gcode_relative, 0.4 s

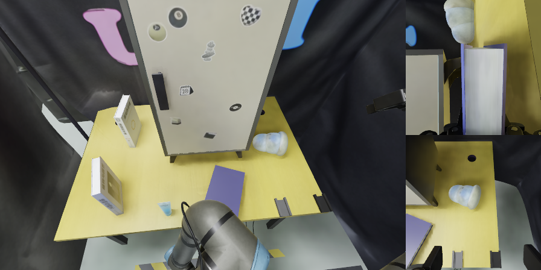R 380 -436 573, 47 0 -88, 1 -100 0, 88. L 316 -43 52, 92 -38 -14, -13 5 -99, 34. Camera 76 49 915, 61 -6 -79, -10 -100 0

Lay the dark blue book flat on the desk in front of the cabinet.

T2 G91 G1 X6.6 Y-2.1 Z7.5 A3.5 B8.8 C0.2 S70.0
